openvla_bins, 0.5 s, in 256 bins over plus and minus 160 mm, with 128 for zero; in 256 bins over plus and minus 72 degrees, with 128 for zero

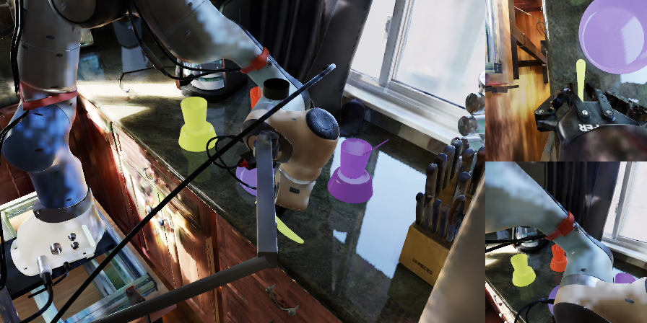R 73 131 1040, -22 58 78, 82 -32 47, 39. Camera 746, 0 -80 -60

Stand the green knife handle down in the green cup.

122 122 122 127 126 129 0
